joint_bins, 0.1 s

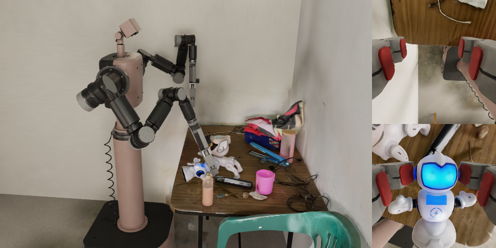R joints -55 77 -138 114 27 -105 -139, 498 -274 103, 35 17 -92, 28 -96 -7, 66. L joints -148 -72 115 -115 -72 147 -72, 342 422 218, 0 -1 -100, 4 -100 2, 105. Camera 529 -1776 875, -10 93 -34, 99 10 0

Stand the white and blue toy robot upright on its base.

129 128 127 129 125 128 129 41 128 128 128 128 128 128 128 255
